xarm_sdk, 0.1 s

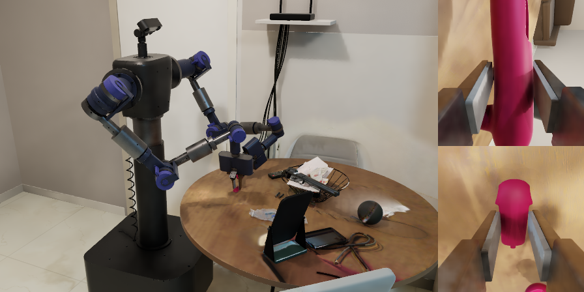R 432 -43 62, 1 17 -99, -100 7 0, 22. L 379 130 74, -51 -74 -44, -27 -35 90, 29. Camera 937 -1678 887, -32 88 -34, 94 34 0
right.set_servo_cartesian([432.4, -43.4, 62.1, 179.8, 9.5, -94.0])
right.set_gripper_position(209)
left.set_servo_cartesian([378.9, 129.7, 74.0, 116.2, -0.9, -35.2])
left.set_gripper_position(273)

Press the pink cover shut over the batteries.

right.set_servo_cartesian([425.1, -20.5, 108.5, 180.6, 12.1, -87.2])
right.set_gripper_position(97)
left.set_servo_cartesian([378.7, 129.6, 73.9, 116.2, -0.8, -35.2])
left.set_gripper_position(0)
